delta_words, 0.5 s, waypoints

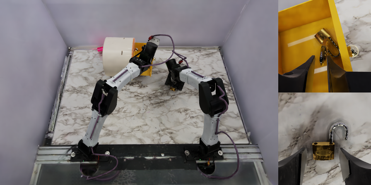R 229 945 572, 18 90 39, 91 0 -42, 59. L 44 800 700, 11 48 87, 94 23 -25, 21. Camera 962, 0 87 49, 100 0 0

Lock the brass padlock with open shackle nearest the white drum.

R down 7 near 3 tipaway 0 L left 5 up 12 away 3 tipaway 1 tipright 1 open 1
